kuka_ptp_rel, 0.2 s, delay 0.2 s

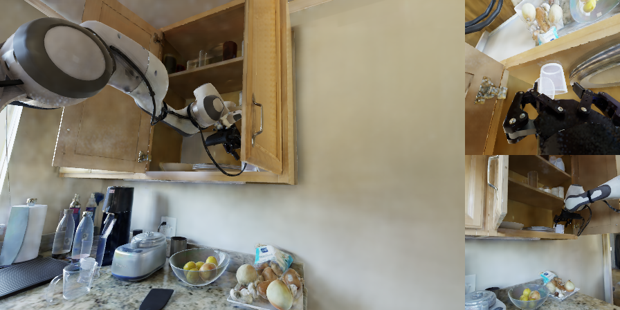R joints -30 8 26 -83 -20 135 24, 755 -118 574, 68 -26 -69, 37 93 1, 88. Camera 8 -420 446, 88 44 17, 44 -90 4

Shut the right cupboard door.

PTP_REL {A1 0.48, A2 -4.68, A3 -0.97, A4 -4.31, A5 2.57, A6 0.18, A7 -1.00}
